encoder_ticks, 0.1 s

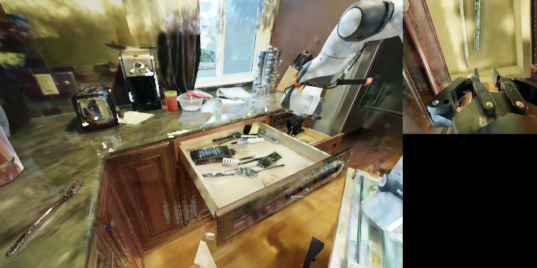R joints -36 37 -8 -121 36 169 -133, 406 -441 -170, 16 -12 -98, -82 54 -20, 30. Camera 205 602 336, 62 -62 -48, -72 -70 -3
1642,2467,1957,669,2454,3966,534,30

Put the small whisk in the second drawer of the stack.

1740,2329,1869,565,2389,3893,693,30
